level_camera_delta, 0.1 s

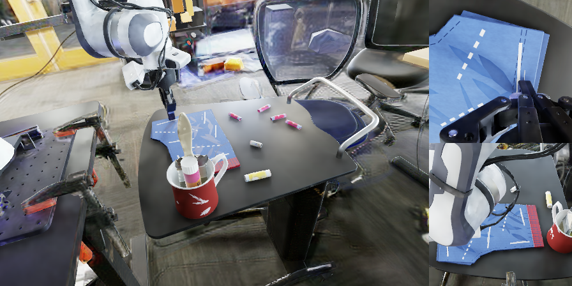R -176 393 664, 0 100 0, -38 0 93, 1. Camera 414, -5 61 79, 100 9 0

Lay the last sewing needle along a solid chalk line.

R494490495500500500499
